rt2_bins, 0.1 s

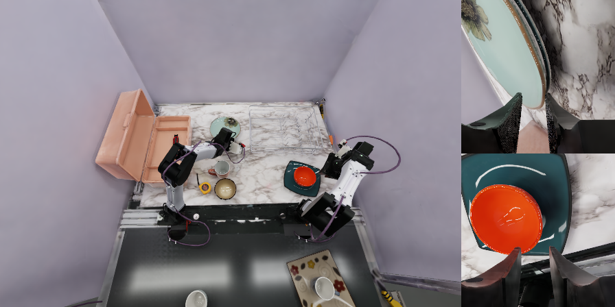R 174 -405 146, 42 2 -91, -38 -90 -20, 28. L 436 95 51, 68 -20 -70, -67 20 -71, 26. Camera -167 41 950, 49 0 -87, -1 -100 0

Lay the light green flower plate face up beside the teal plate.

0 128 128 128 128 128 128 175 128 128 128 128 128 128 181
